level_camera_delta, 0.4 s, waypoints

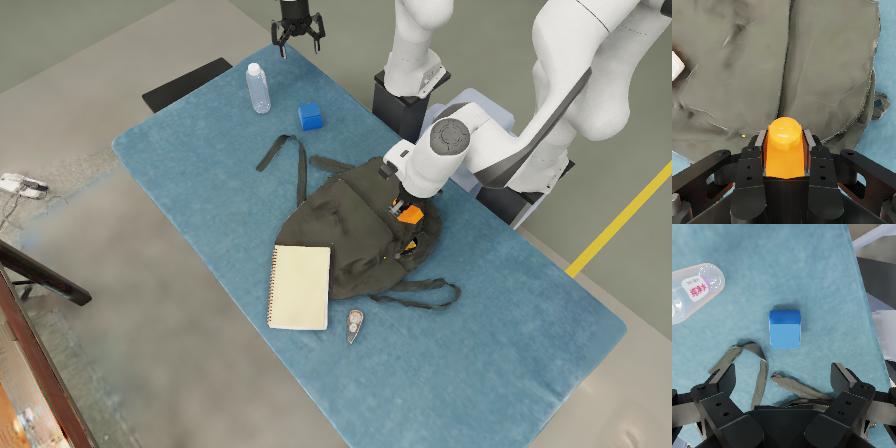R -101 865 997, 6 96 -27, 97 0 24, 85. L 163 910 522, -10 98 15, 69 -3 72, 29. Camera 1093, 0 89 46, 100 0 0

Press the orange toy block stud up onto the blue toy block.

R500500500500500500501 L404499627525524525471
